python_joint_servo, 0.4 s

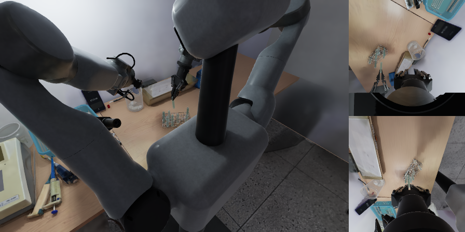R joints 107 49 -146 108 -108 9 59, 389 -225 169, 5 38 -92, -100 4 -4, 10. L joints 89 81 -64 -108 61 -2 -6, 517 -113 250, 49 -59 -64, 87 35 35, 28. Camera -160 258 733, 54 -49 -69, -67 -74 0
right.servo_j([1.870, 0.861, -2.552, 1.884, -1.877, 0.153, 1.030])
right.gripper.move(0.010)
left.servo_j([1.561, 1.414, -1.124, -1.891, 1.059, -0.035, -0.101])
left.gripper.move(0.028)

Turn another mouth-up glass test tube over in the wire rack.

right.servo_j([1.821, 0.845, -2.565, 1.892, -1.899, 0.135, 0.986])
right.gripper.move(0.000)
